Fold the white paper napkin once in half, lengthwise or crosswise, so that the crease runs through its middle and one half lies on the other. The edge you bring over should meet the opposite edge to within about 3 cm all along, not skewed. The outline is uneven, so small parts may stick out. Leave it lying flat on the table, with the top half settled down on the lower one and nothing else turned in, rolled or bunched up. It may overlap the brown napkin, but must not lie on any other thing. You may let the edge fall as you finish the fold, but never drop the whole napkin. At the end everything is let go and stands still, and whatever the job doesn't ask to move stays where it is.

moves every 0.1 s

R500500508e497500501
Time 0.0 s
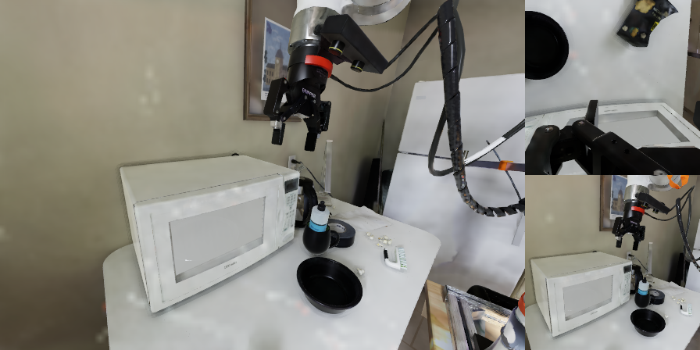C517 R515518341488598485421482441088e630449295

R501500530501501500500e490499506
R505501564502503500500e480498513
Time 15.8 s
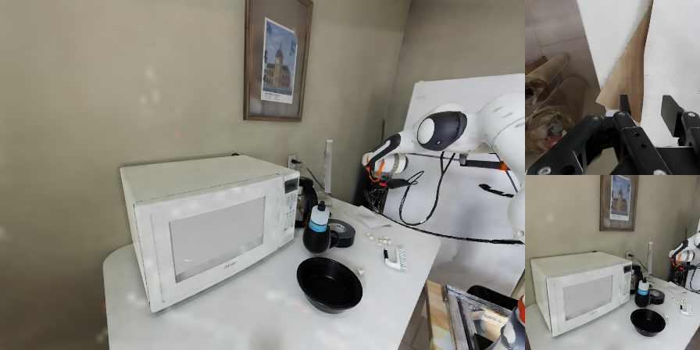C517 R658612491500600503411501454036e636504379

R485416473497500500531
R483416465496501500540
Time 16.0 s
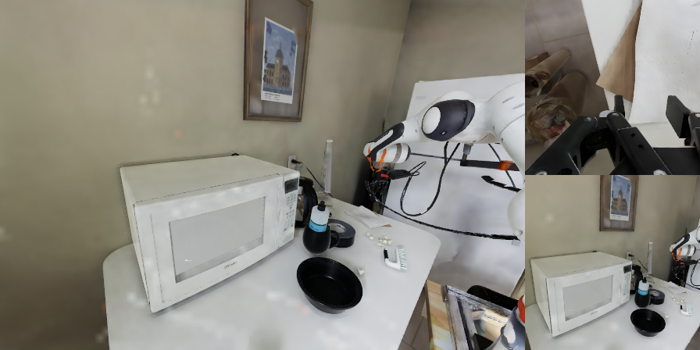C517 R657600491500600504411501454049e636497376

R482419460495501500540
R482423457495501500534
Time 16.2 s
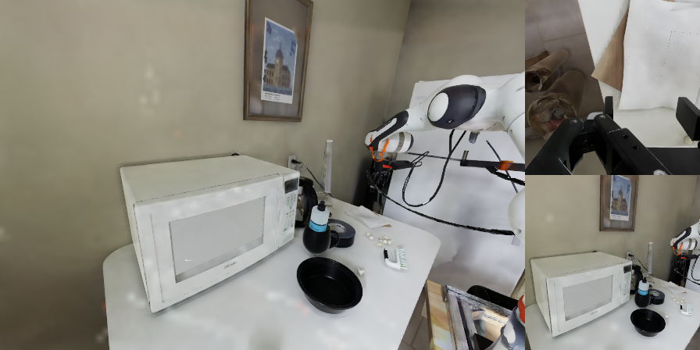C517 R655588488499600503412501453067e634489373

R483427456496502499526
R487450462496502499517
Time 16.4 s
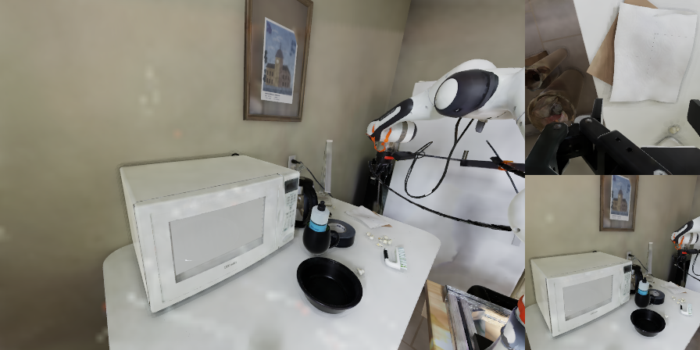C517 R653577485499600503412500453084e633482369

R491472468497503499508
R496491475496503499500
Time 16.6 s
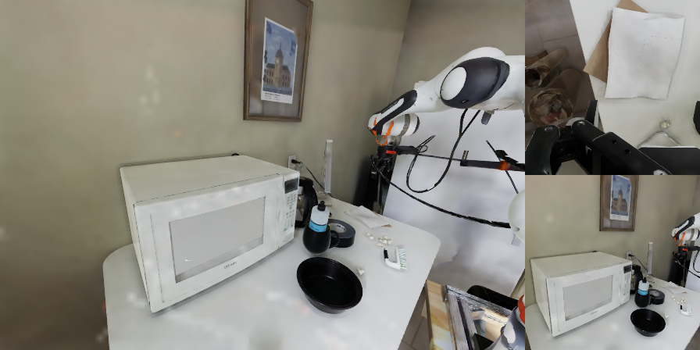C517 R652572483499600503412500452088e632478366

R498501479496503499500
R499503483497503499500
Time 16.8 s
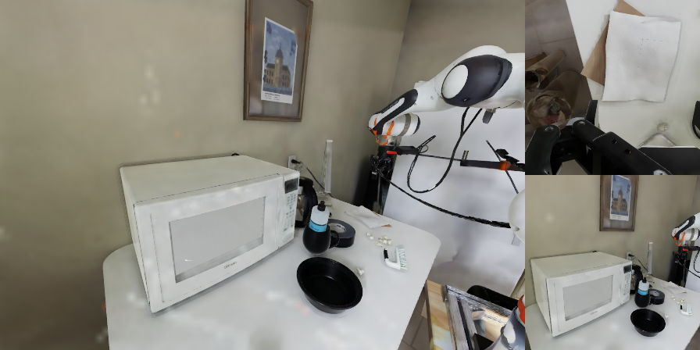C517 R651573482499600502412500453088e632478365

R499501485497503499500
R500498488498502499500
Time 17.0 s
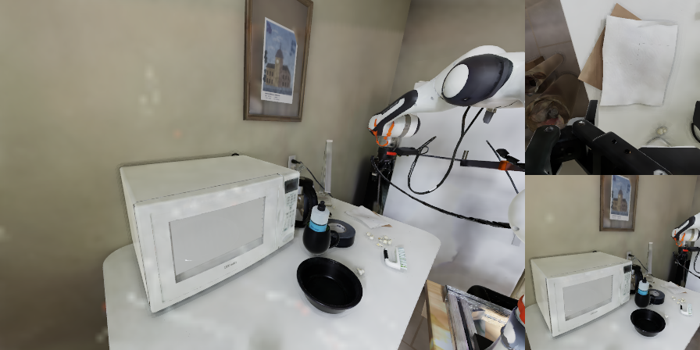C517 R651574480498600500411499454088e632477365

R500495492
R501495495
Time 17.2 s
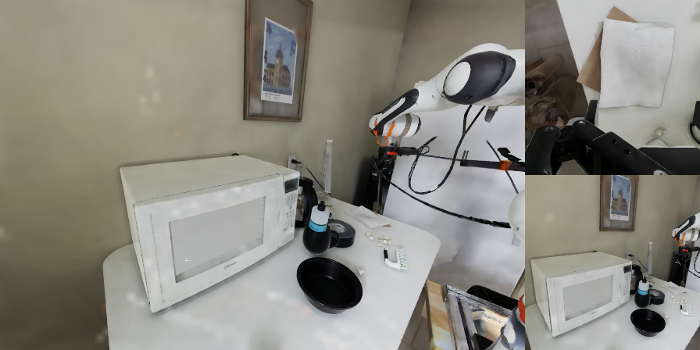C517 R651573479498600500411499454088e632476364

R502497497
R502499499
